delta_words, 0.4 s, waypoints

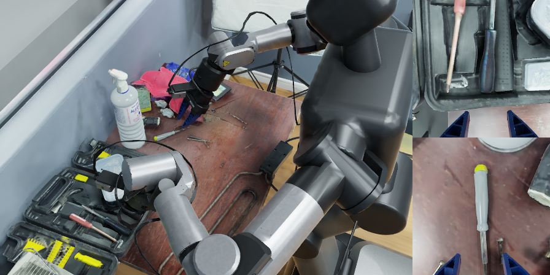R -83 1080 959, -49 85 -22, -41 0 91, 34. L -203 991 551, -34 93 13, 36 0 93, 32. Camera 1131, 0 77 63, 100 0 0

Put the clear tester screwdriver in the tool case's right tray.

R left 8 down 6 near 2 tipaway 0 close 8 L right 0 tipaway 0 open 1
